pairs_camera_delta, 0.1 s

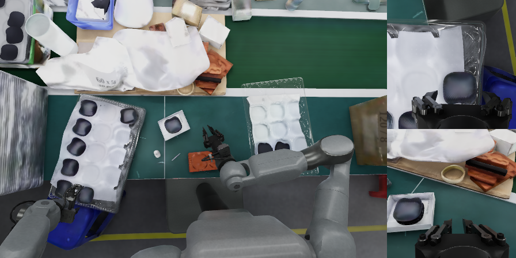R 58 -7 1029, -30 -57 77, 92 -38 8, 23. L -481 294 950, -5 8 100, -20 98 -9, 89. Camera 1128, 5 -8 -100

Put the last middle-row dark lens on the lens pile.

R: position x=+0 y=+0 z=+0 rotation rx=+0.0 ry=-0.1 rz=+0.1 grip=+1 | L: position x=-3 y=+2 z=+22 rotation rx=-0.2 ry=-0.1 rz=-0.1 grip=+1
